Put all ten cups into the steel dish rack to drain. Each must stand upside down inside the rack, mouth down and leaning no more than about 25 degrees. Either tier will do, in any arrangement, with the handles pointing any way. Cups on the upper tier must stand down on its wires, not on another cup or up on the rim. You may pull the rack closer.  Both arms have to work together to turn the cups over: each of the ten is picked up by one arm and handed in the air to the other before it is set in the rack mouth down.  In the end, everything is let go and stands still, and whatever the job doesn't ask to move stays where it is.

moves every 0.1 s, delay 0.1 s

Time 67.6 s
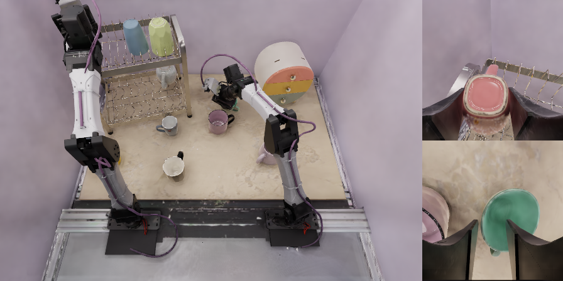C561 R515719425457582537529474592036 L389624429445512583583500556055

R496531501501501501500 L497533500492500495490
R497532498499501500500 L497524498494500496490
R498525496 L497513497497500497490
R500521493497501499500 L497508497
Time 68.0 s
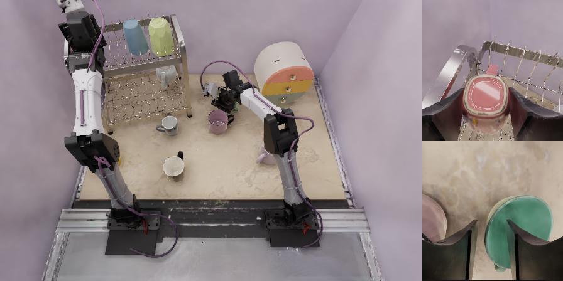C561 R514725426456581539530472591036 L389633430446520582583501555055

R500517492496501499500 L497505497
R500515491495501499500 L497503497
R500514491495501499464 L497502497500500499522
R500514491495501499464 L497502497500500500522
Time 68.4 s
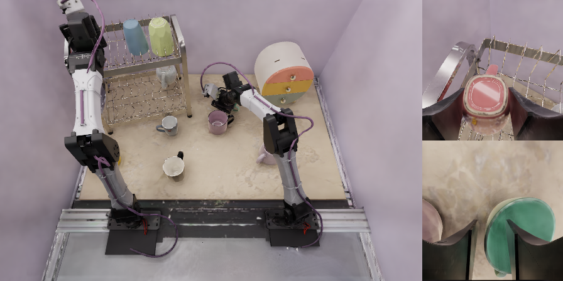C561 R514726426457581539530472591023 L389634430446521581583500555055

R500514491495501499477 L497501497500499500521
R499512492496501499495 L499501496
R500511492496501499495 L504496489
R500510492496501499495 L508494483
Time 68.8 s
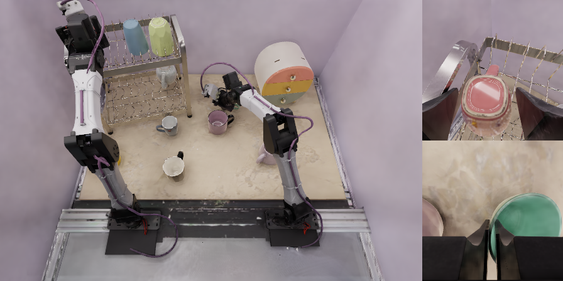C561 R514727425457581539530472591006 L388635429445521581583500556076

R501502491495500499495 L515490473499499500500
R502495489494500498495 L521486468
R502482487494500498495 L527484462501499499500
R503468487494500499495 L533486458501500497500
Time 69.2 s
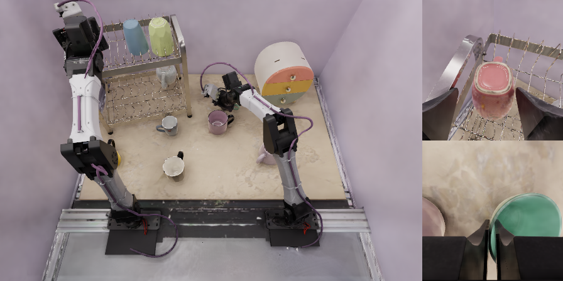C561 R514726424458583536530475592006 L391630420445519582583499556076

R500451493497502503495 L541480457507504492500
R496434503502504507495 L545474457513508488500
R490422511507511518495 L546472457518511484500
R486416513509517527495 L548469459521514481500
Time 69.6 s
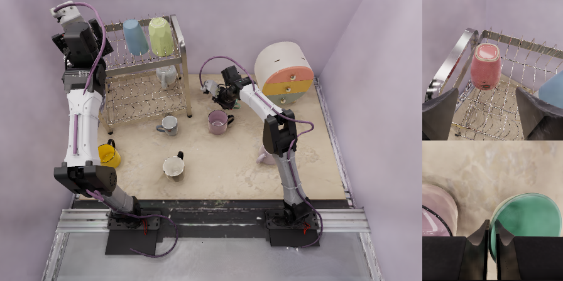C561 R513716422458584535534479592006 L403620405451513586585485551076

R487414509509523535495 L553482458520516476500
R486399511512527540495 L558497457517518473500
R486387512515529544495 L561523455510519471500
R486382514516530547495 L562536454505519470500
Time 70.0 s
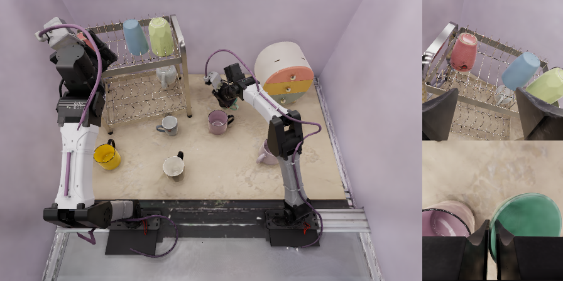C561 R510707419449574543559494580006 L418615387466503594584457532076

R484387505513527549495 L559545455501518471500
R482394497509523551495 L557551457499517472500
R478399487505518552495 L552556459497516473492
R475400480504514554495 L549558460496514473492
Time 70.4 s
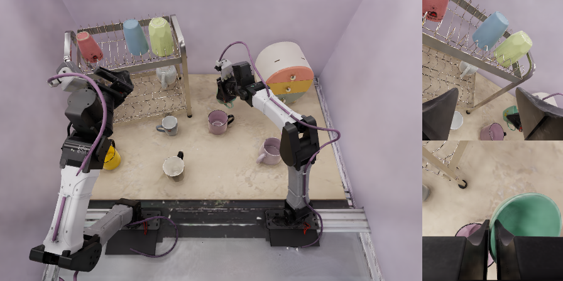C561 R507691416439554558577521561006 L436627369487504599574433512074

R473399473503510555495 L546556461496512473494
R471398467504507556495 L545553461497511473500
R470397462504503556495 L544550466497510474500
R471397459504502557495 L543547470496509476500
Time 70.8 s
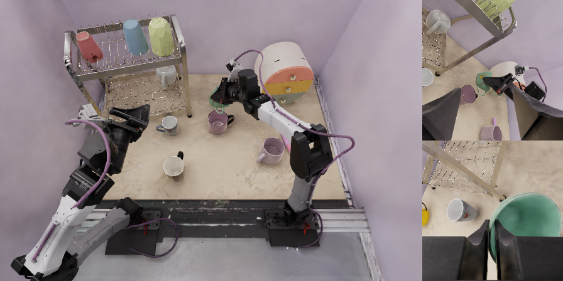C561 R500682406430534563568558545006 L453643352510504599554416498068

R475399456504501557495 L541541477496509479500
R478401454503501558495 L540537482497509482500
R481404452503500557495 L530530495497505490500
R484407452503501557495 L522524504497503496500
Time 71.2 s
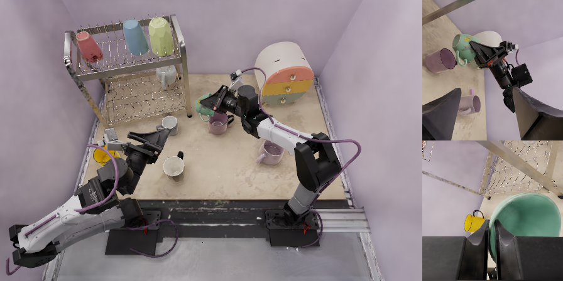C561 R489673391422510561538586534006 L466656344526504596535407494068

R489414456503501551495 L512515507498500500500
R493420460504502546495 L508516507497499504500
R498430470505502536495 L508517505496500507500
R501440478505503528495 L508517504496500508500
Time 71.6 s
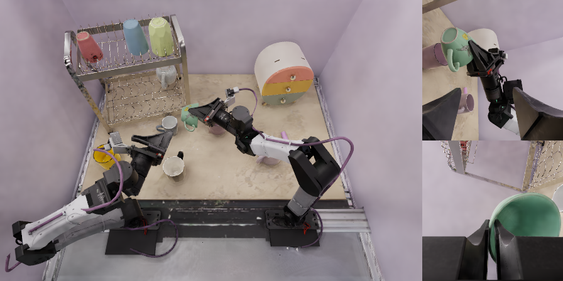C561 R480668378421491561508597525006 L467656345526502597531405494068

R507446489507503521495 L508516504496500508500
R511451495508504516495 L508516503496500508500
R513454499509504514495 L508516503496500508500
R513456499510504512495 L507515503497500508500
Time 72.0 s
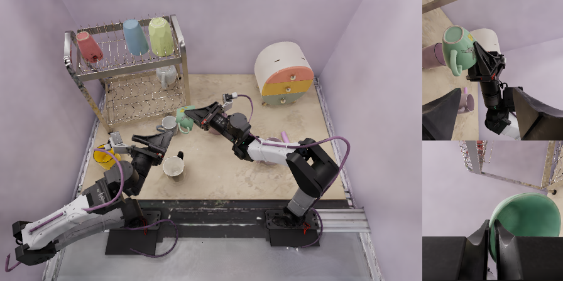C561 R479665376422487561500598522006 L467657345526502597531405494068

R513457498510503511495 L506514503497500507500
R512458498510503511495 L503510501498500505500
R511461497510503510495 L501506500499500503500
R509464496509502509495 L500503500
